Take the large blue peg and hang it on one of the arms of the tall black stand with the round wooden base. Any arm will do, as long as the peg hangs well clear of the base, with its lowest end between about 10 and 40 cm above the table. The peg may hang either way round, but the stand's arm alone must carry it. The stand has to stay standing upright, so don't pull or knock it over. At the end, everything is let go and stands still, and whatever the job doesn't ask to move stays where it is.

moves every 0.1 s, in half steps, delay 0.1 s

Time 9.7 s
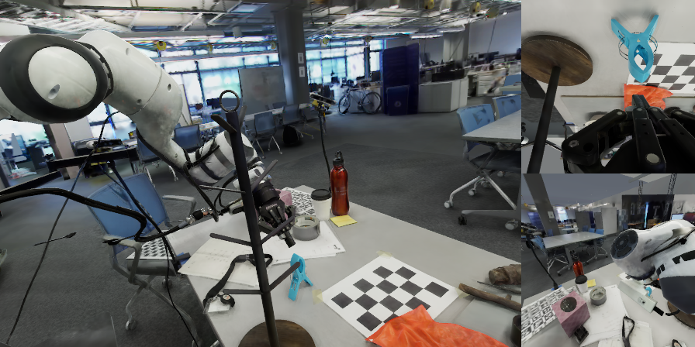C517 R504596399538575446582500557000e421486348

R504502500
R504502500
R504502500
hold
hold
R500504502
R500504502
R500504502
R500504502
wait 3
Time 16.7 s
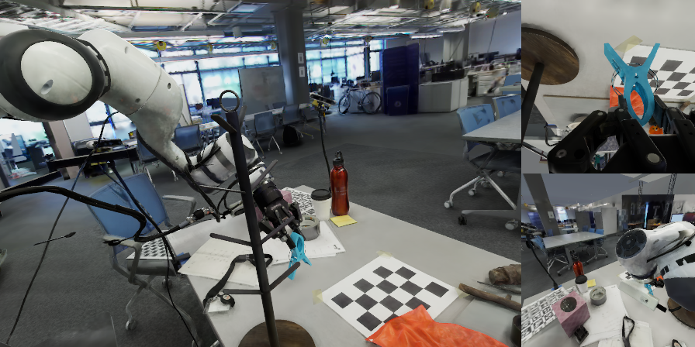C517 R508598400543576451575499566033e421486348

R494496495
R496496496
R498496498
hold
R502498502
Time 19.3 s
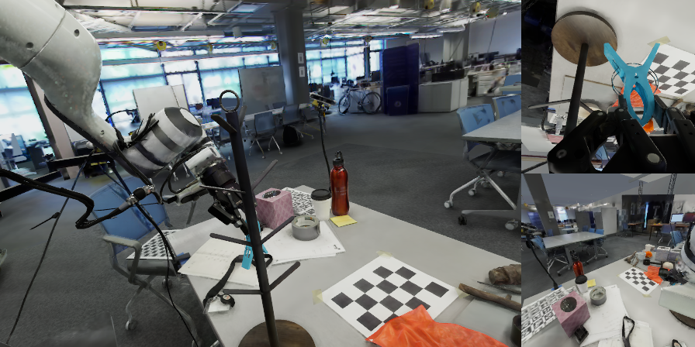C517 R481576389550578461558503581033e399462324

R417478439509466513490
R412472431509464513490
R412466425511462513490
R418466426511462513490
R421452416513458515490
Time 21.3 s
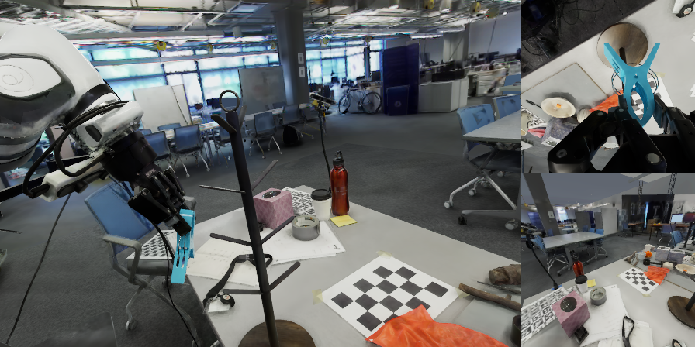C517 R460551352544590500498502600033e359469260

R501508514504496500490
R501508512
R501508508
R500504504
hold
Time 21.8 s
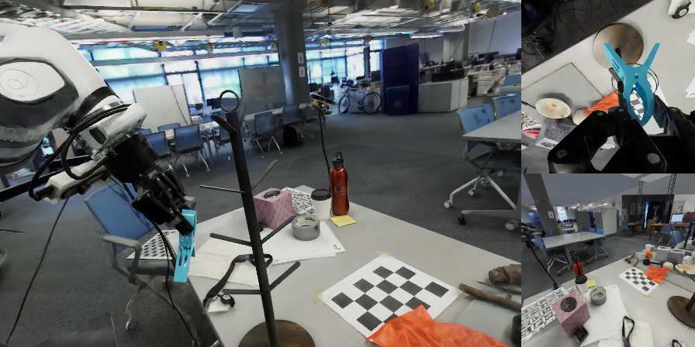C517 R460552354544590502496500600033e360469260

hold
hold
R506506496502500498490
R511512493502498496490
R523516492
R531518491
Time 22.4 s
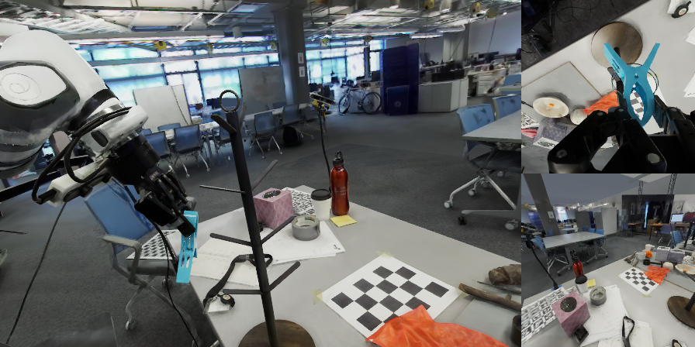C517 R461553354545589503494499600033e361469261

R540518493
R544520494
R548518494
R552516494
R558514495498502494490
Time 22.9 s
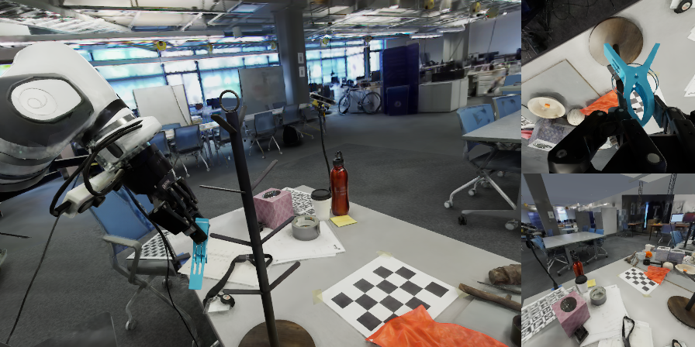C517 R466557354545589505493498600033e363466264

R562512497497502488490
R560514497499502482490
R554514496498504480490
R546512496499506482490
R530508496499506488490
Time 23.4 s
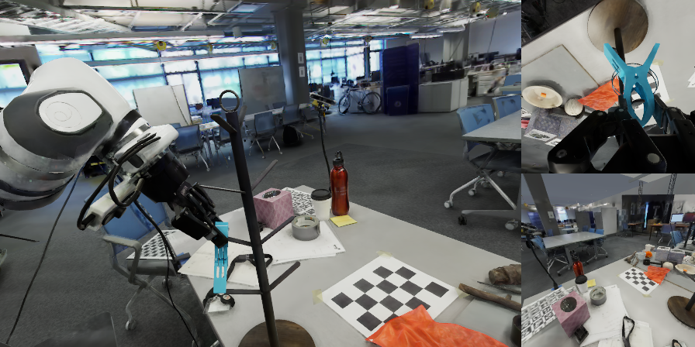C517 R474560355552585505492499600033e366463271

R522510496499506492490
R520510496499504492490
R520510496499504492490e510490523
R518510497500504494490e510492519
R516512497
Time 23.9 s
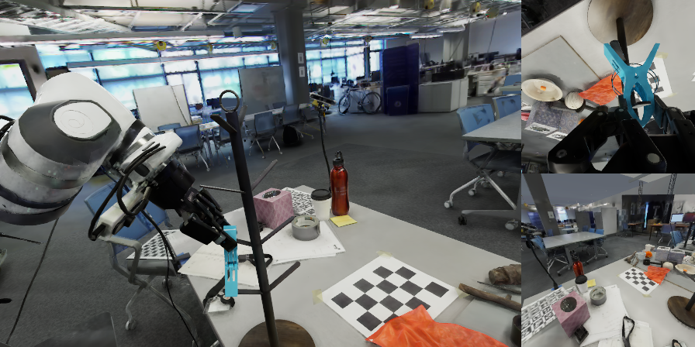C517 R477563355557582504492500600033e367461276

R516512497
R514508497
R512504497
R512502497
R512500497
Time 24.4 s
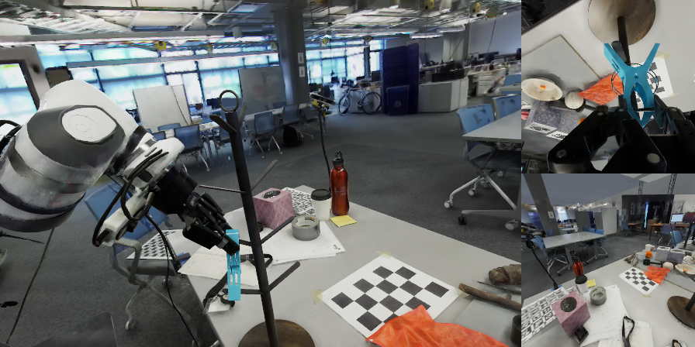C517 R478564355557582504492501600033e369460277

R512500497
R510500497
R510500497
R508500497
R506500498
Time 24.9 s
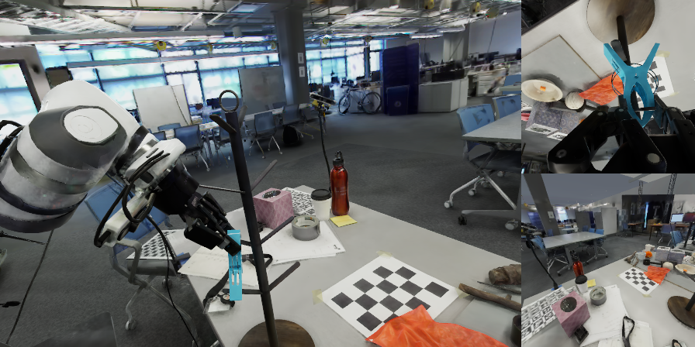C517 R479564354557582504493499600033e369460278

R504498498
R502498498
R502496496
R500496496
R500496498
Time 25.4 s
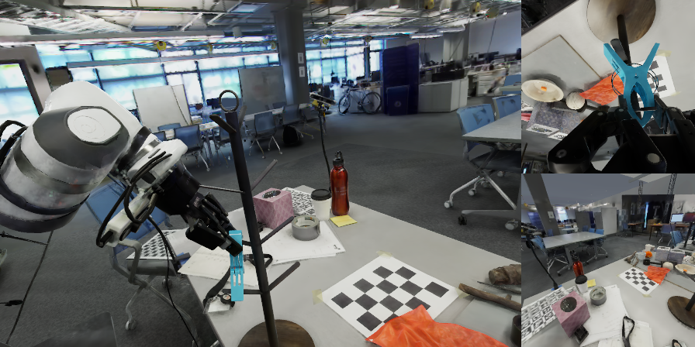C517 R479564354557582504494500600033e369459279

R500496498
R500496498
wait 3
R498498498500500500525
R498498498500500500525
R498498498500500500525
R498498498500500500518
R498498498500500500508
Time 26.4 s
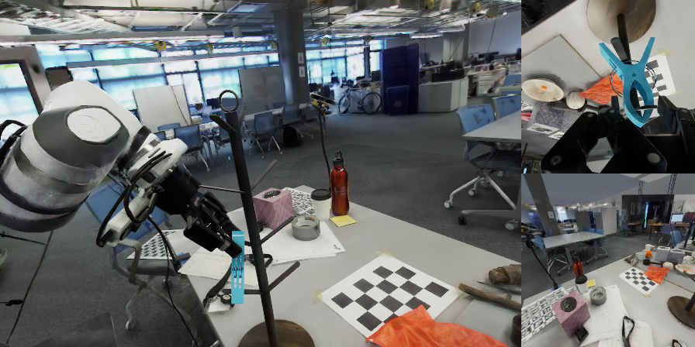C517 R480564354557582504494499600058e369459279

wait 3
R498502498
R498504500
R498504500
R498504500
R488492499
R480480498
R456454498
R434434501
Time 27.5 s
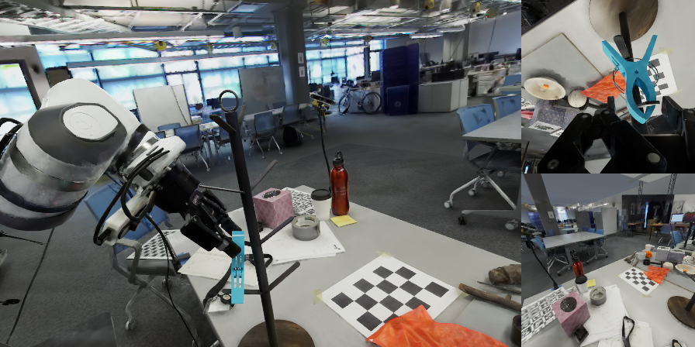C517 R479562353558582502495501600058e366461275

R412416503
R400406500
R409422497
R424440498
R450468498
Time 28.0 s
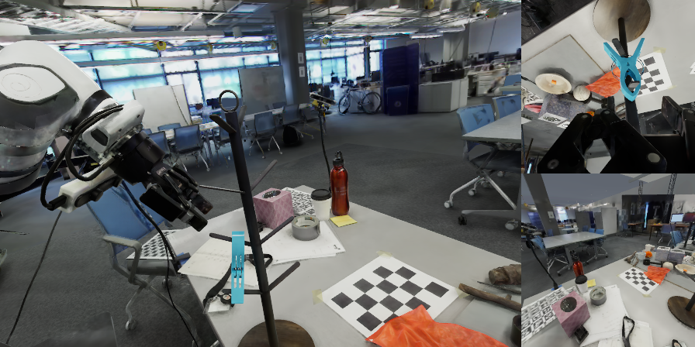C517 R466546353559581502496501600058e357469261

R468490501
R480502504
R487506507
R489504509
R491502511
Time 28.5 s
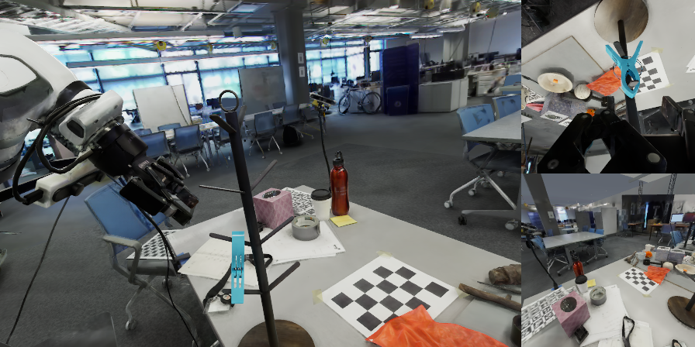C517 R463545352559581503495500600058e354474256

R493502509
R495500506
R498498504
hold
hold
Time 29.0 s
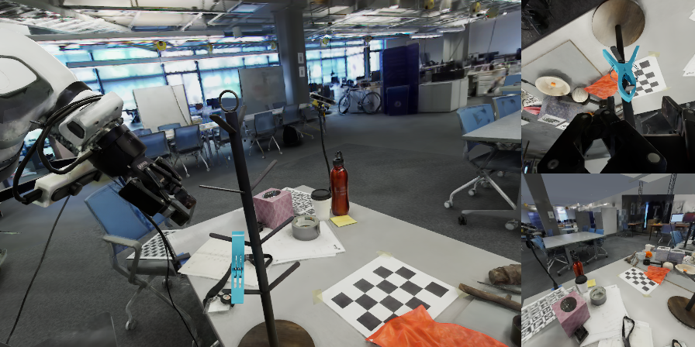C517 R462546353557582504494499600058e354474255

hold
R502496500
hold
hold
hold
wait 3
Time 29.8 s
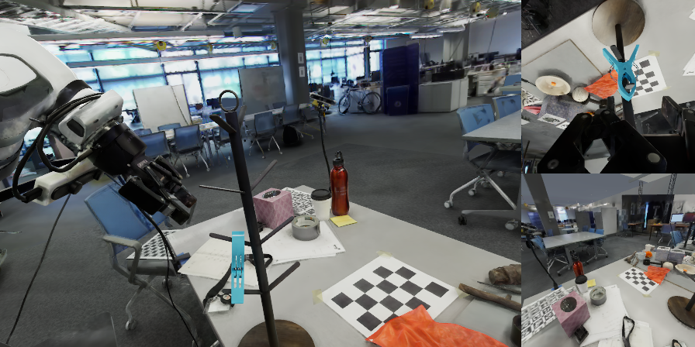C517 R462545353557582504494499600058e354474255

hold
hold
hold
hold
hold
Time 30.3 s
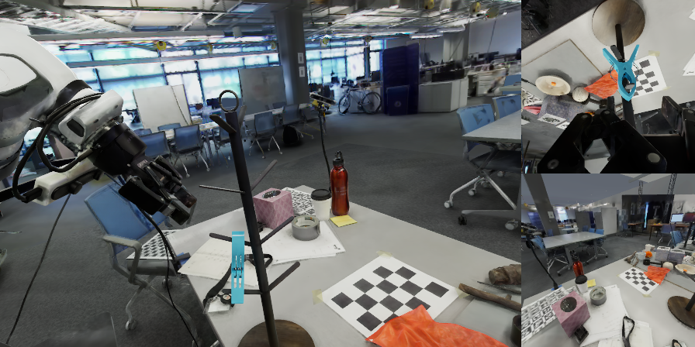C517 R462545353557582504494499600058e354474255

hold
hold
hold
hold
hold
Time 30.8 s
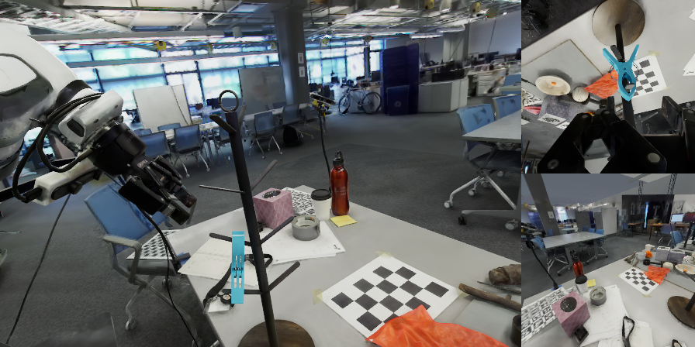C517 R462545353557582504494499600058e354474255

done
